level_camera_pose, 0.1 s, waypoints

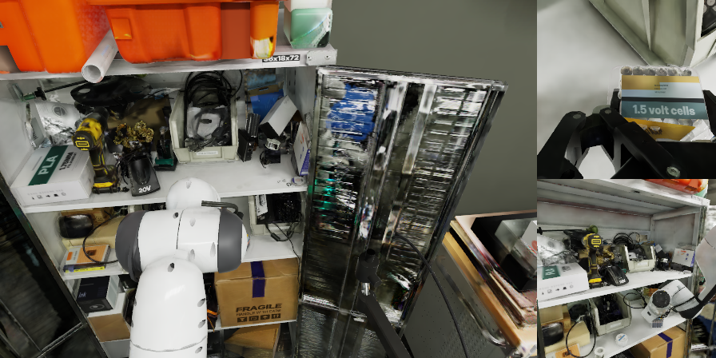R -132 923 894, 44 62 65, 83 0 -56, 66. Camera 1011, 0 61 79, 100 0 0
R467731473544562565583500444066

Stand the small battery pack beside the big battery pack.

R466730474543562566584500445027
